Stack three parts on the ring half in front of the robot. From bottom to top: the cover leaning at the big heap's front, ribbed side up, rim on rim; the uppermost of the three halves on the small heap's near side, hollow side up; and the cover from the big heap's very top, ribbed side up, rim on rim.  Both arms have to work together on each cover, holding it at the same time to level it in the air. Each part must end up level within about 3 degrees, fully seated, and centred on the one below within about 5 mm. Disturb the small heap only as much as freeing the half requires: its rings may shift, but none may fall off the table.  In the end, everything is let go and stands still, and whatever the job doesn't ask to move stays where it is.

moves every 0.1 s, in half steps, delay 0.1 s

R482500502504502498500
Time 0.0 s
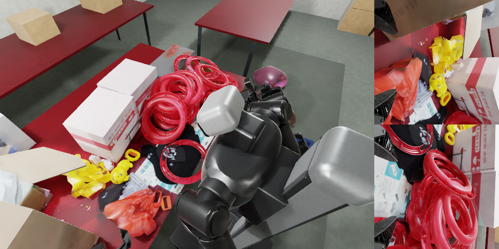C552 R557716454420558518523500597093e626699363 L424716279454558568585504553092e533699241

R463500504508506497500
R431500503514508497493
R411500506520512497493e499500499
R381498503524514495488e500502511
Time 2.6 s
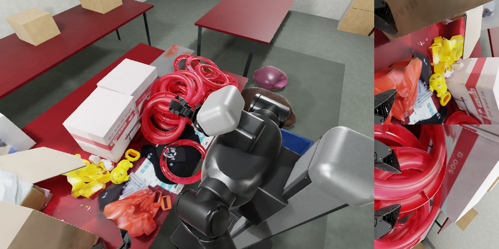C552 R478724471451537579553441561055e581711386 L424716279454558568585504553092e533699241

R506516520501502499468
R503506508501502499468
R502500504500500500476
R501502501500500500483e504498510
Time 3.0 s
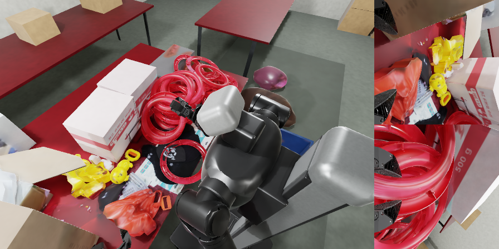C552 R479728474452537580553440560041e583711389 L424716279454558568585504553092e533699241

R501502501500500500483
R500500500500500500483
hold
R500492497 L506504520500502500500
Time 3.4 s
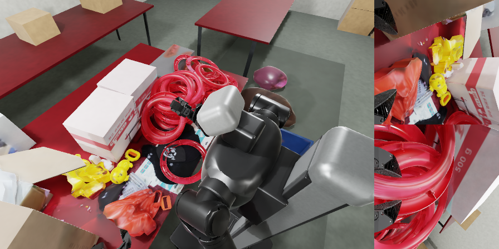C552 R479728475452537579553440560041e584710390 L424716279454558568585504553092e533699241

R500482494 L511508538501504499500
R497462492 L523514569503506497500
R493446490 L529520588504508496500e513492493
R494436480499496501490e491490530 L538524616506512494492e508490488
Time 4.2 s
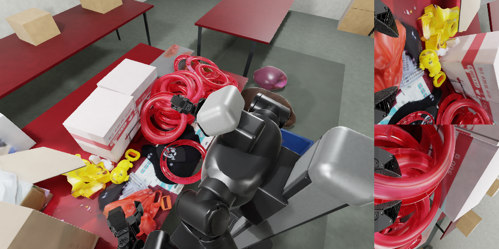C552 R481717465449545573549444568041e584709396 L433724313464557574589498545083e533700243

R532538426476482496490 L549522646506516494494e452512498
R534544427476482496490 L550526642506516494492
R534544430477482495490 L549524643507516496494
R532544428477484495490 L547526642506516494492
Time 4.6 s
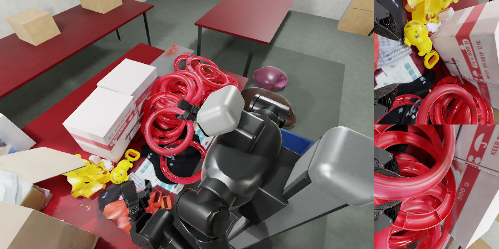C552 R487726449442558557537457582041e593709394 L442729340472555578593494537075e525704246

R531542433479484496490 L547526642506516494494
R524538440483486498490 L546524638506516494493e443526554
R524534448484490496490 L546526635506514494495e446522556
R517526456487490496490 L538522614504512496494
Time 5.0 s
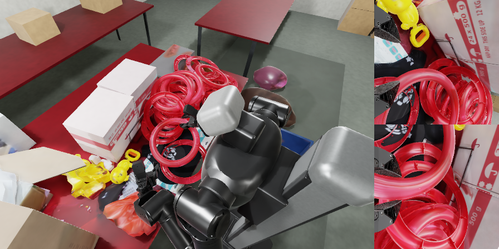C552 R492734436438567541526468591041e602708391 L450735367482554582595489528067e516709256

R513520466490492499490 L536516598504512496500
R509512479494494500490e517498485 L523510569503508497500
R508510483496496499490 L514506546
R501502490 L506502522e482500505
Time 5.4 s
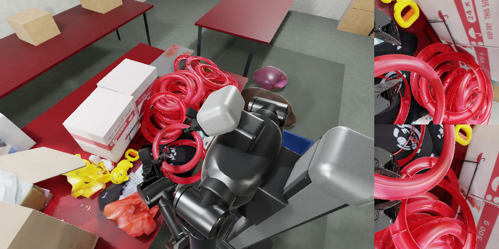C552 R495738430438571534521474594041e606707388 L456738384488552584597486522063e510712265

R498500493 L504500510e484498496
R498498496
R498498496
R498498496
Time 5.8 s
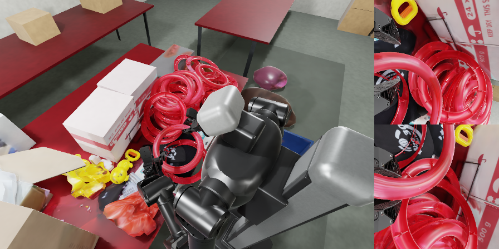C552 R495739429438571533521474594041e606707388 L456738386489552585597486522063e508712266

R497498497
hold
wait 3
L497516509
L498534517
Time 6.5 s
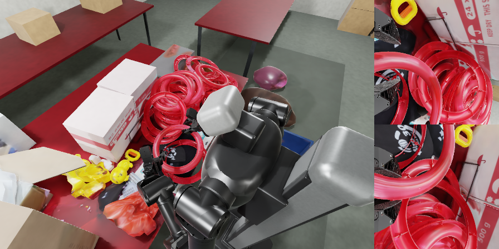C552 R495739429438571533521474594041e606707388 L456738386488552585597487522063e508712266

L502554524
L504560528499502499500e485500505
L505552521e479498499
L503540511
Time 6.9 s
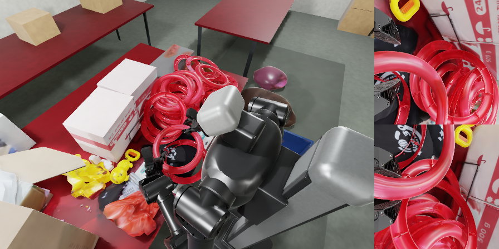C552 R495739429438571533521474594041e606707388 L456748391489552585597487521063e507712267

L504522507500500500460
L503510503500500500460
L501502501500500500469e488498492
L501502499499500499484e488498492
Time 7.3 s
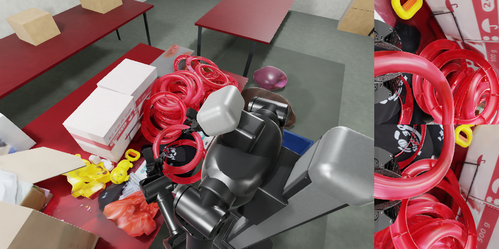C552 R495739429438571533521474594041e606707388 L456752392489552584597487521040e506712267

R507510496496500502490 L506504494496500502484
R513522493492500503490 L511508488492500503484
R522540485486500503490 L519516480486500503490
R528552480482500505490 L525520474482500505490
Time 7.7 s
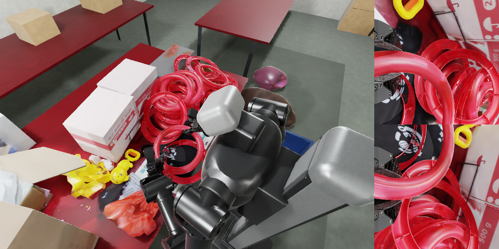C552 R496741429436570531521478595041e609707385 L457752391488555582597489521040e505712266

R532558478479502505490 L528522471480500506490e487496485
R533560477477502503490 L529522472480500506490e487496488
R531560477480500503490 L528524474480502506490
R529558478482500505490 L526522478483502506490
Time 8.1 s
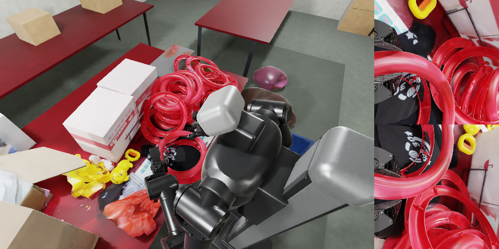C552 R501751424433571521522491597041e616705376 L462757385485565574597496523040e503711264

R524558484486502503490 L519530485487500505490
R517556488492502500490 L514536491493500502490
R511546491 L507534493
R508534494 L504528496
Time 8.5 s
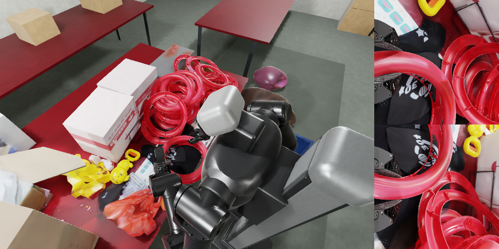C552 R504760422431571517522499598041e620703371 L465762383484570569597500523040e504711265

R506520497e509496514 L503514497500500500520
R504512496e510494518 L503504497500500500520
R504506498 L503500497500500500517e487496493
R503504500 L503500497499500499507e486496495
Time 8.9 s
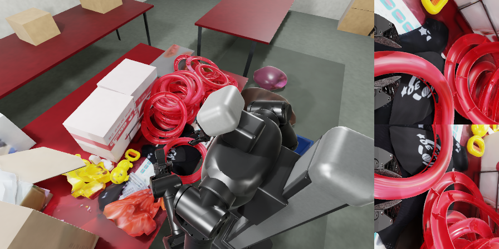C552 R504763421431571516522500597041e621703373 L465765382483570569597500523054e504711264

R503504500
R503504500
R503504500
hold
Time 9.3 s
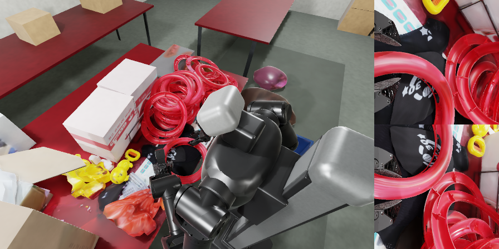C552 R504764421432571516522500597041e621703373 L465765382484571569597500523058e503711263

hold
hold
hold
R499508501500500503490 L500480500
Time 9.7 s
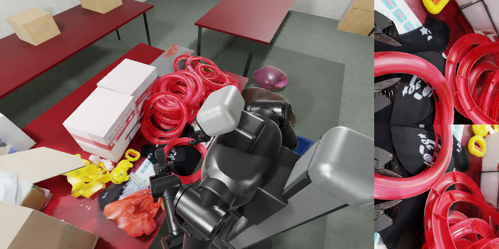C552 R504764421432571516522500597041e621702373 L465765382484571569597500523058e502711263

R499516501500500506490 L500460500
R503520500 L494428486501504501500
R504518501 L489410468503510503500
R500510503e506496511 L480414426503520503500
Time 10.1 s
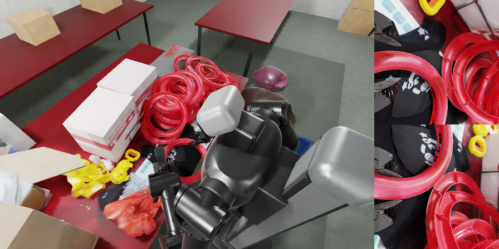C552 R504767421430570516522500598041e622702372 L467756380486571569598499520058e500709261

R499510501e507496513 L475428390503526503500
R500504500 L469450385499522504500
L476460400497520503500
L484474432499514501500
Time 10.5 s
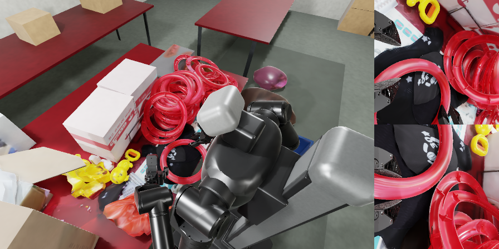C552 R505769421430570516522500597041e623702374 L464742362499570572600499503058e492700243

L483484451500508503500
L495494476
L495500487
hold
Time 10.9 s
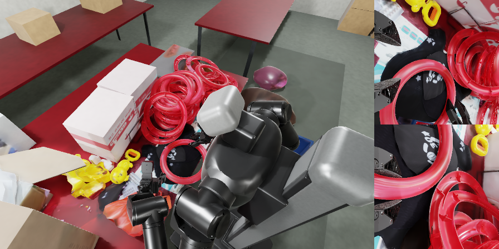C552 R505769421430570516522500597041e623702374 L462739354502570572600501497058e490693234

hold
hold
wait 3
R499502501500500503520
R499502501500500503520
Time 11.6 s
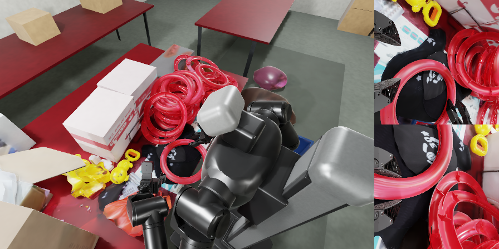C552 R504768422430569516522500598041e622702374 L462739353502570572600501497058e491693234

R504508498499500499517
R504506498499500499507
R500480500
R500458500
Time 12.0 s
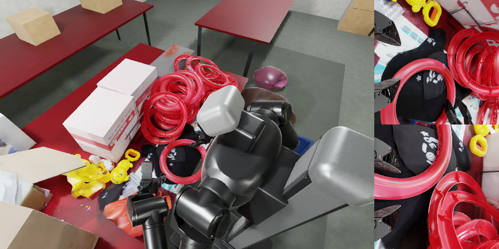C552 R504768421430570515522501598059e623702374 L462739353502570572600500497058e491693234

R506424514501504501500
R519408524501508501500
R550420564502524504500
R580446596499538504500
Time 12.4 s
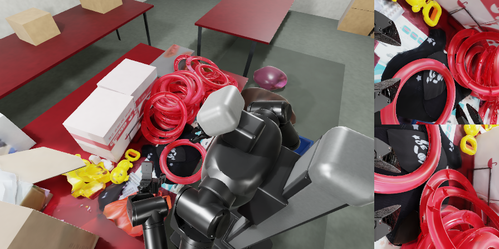C552 R507754425431569519527501596059e624701373 L462739353502570572600500497058e491693234

R603468612499544501500
R602466613500544503500e502496469
R602470613499544501500e494502480
R603468618500546500500
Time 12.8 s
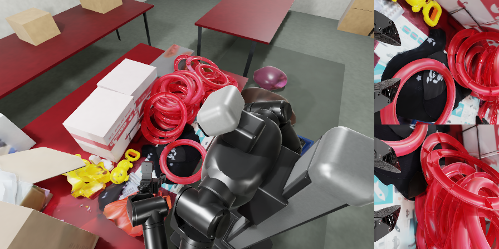C552 R526747445438569536553504584059e623701366 L462739353502570572600500497058e491693234

R599464619503546503500
R598460618502546504500
R601466618500546503496e461522535
R596462619502546504500e460522550
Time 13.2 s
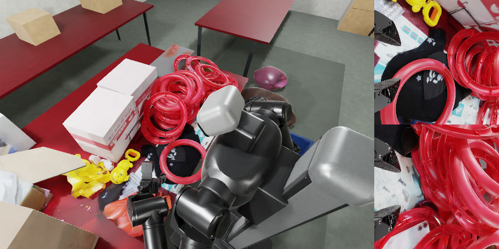C552 R547741467452570553577504564059e616705367 L462739353502570572600500497058e491693234

R601466621500544503500
R598468621502544504500
R594474625502546504500
R592482624500546503500
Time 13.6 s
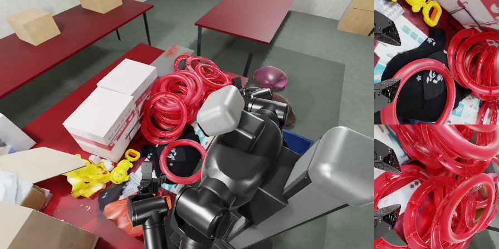C552 R567736490470570565593505537056e606708379 L462739353502570572600500497058e491693234

R584488627500544506500
R581498630500544506500
R574512631499544504500
R565520631499542504500
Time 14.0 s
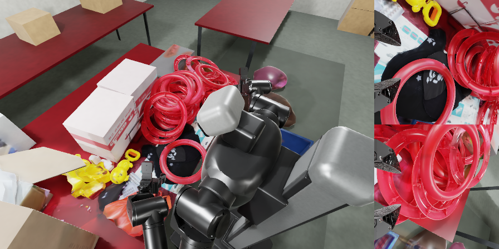C552 R585735515491570571600506506056e595707397 L462739353502570572600500497058e491693234

R557532629499540504500e464458593
R553540627499538504500e468446594
R541540605497532503500
R529534588497526503500
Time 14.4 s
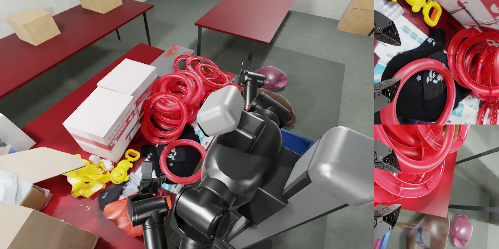C552 R598741540511570570597508477056e587699415 L462739353502570572600500497058e491693234

R520524563497518503500
R514518541499512501500
R505510521500506500500
R500506506
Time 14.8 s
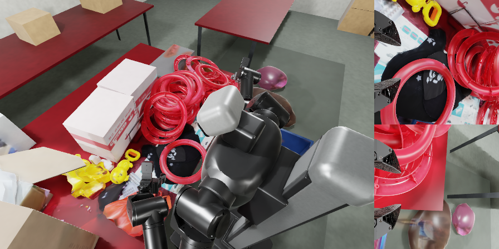C552 R602745551518571568594509466056e584690426 L462739353502570572600500497058e491693234

hold
hold
hold
R500518503
R499538501
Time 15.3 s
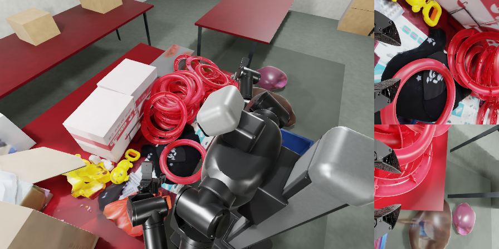C552 R603745552518571568593509465056e584689426 L462739353502570572600500497058e491693234

R494560497
R493568496
R493560493
R496544493
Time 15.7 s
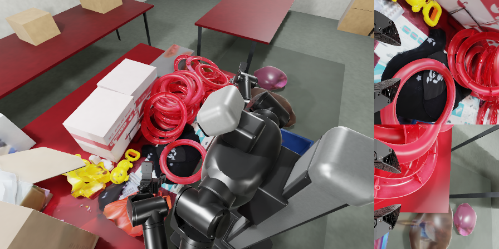C552 R601755552518571568593509465056e584689426 L462739353502570572600500497058e491693234

R500522497499500501468
R500510497499500501468
R500502500500500500475
R500500500500500500484
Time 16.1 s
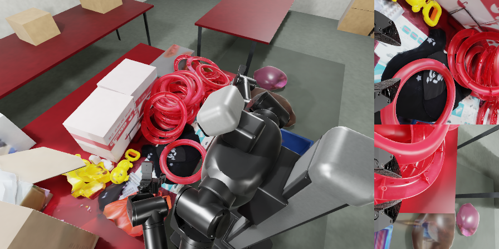C552 R601760552518572567593509465040e584689427 L462739353502570572600500497058e491693234

R500500500500500500484
R499500501500500500484
R500502500
R501482501503500491490
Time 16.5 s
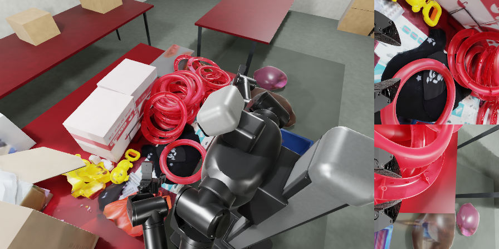C552 R601760552518572567593509465040e584689427 L462739353502570572600500497058e491693234

R503462503502500483490
R503442506504500476490
R503430506505500472490
R499426507505498469490
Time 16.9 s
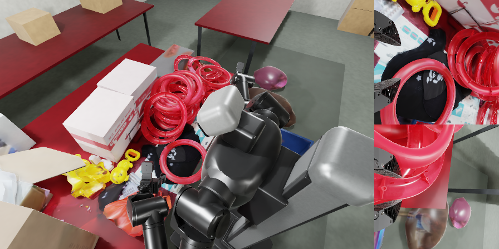C552 R602752552528568568594497465040e582690426 L462739353502570572600500497058e491693234

R496426507505498469490
R494428506505500469490
R490428507505500472490
R489428506505498472490
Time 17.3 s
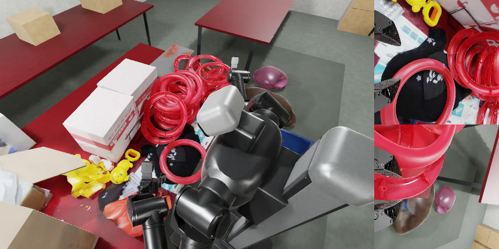C552 R603738552542559569591477465040e579691425 L462739353502570572600500497058e491693234

R492428506504498470490
R496430502504500470490
R500432500504500470490
R508434497504500470490
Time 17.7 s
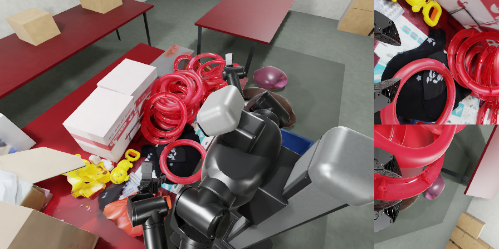C552 R602725552553548570584459464040e577690425 L462739353502570572600500497058e491693234

R513436493502502469490
R522440488499502469490
R528446485499502469490
R546450480501502473490
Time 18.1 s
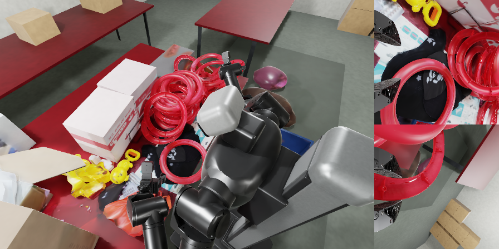C552 R605714550563536569573442464040e578690426 L462739353502570572600500497058e491693234

R557460475498502476490
R574472471498502484490
R579482473500500492490
R588492471500500497490
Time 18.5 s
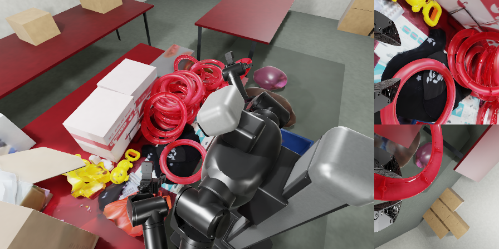C552 R617707545568528568564432464040e586692423 L462739353502570572600500497058e491693234

R590496469497500500490
R593496467497500503490e554516469
R592494464e553514465
R594498457497498506490
